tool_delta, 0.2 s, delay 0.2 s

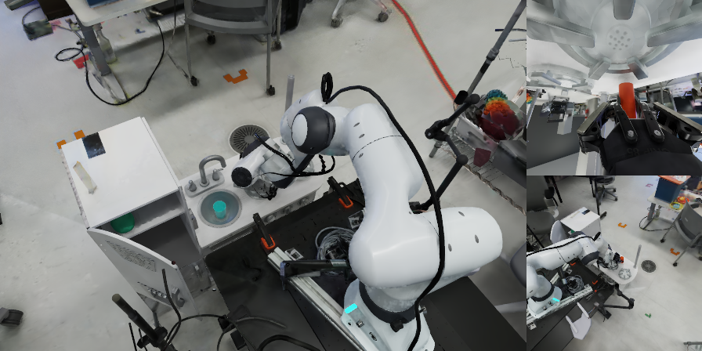R -4 1185 921, 18 63 76, -97 -1 23, 32. Camera 1240, 0 82 57, 100 0 0

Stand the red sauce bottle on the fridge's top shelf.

R482491481502501501468
